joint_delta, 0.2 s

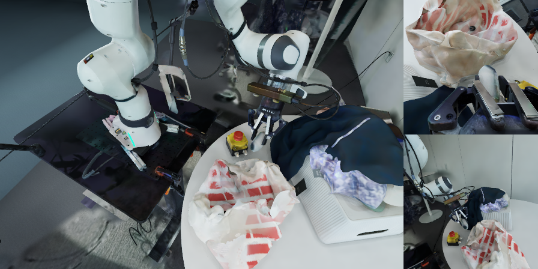R joints -3 15 34 -131 -44 115 -15, 438 122 153, 2 -59 -81, -97 20 -17, 39. Camera 490 -368 696, -33 57 -75, 87 50 0

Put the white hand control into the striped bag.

R418379443385333693343461
